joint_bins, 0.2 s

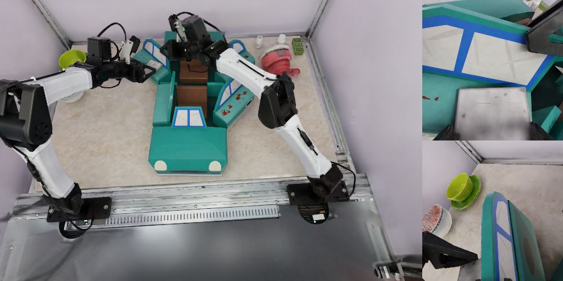R joints 40 152 146 -20 -16 32, 517 98 189, 48 77 -42, 51 -63 -58, 15. L joints -16 113 77 -2 32 4, 482 171 142, 49 -69 -53, -67 -69 28, 69. Camera -150 -26 829, 42 -3 -91, -7 -100 0

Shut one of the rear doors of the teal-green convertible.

128 128 128 128 128 128 23 130 130 128 108 154 209 152
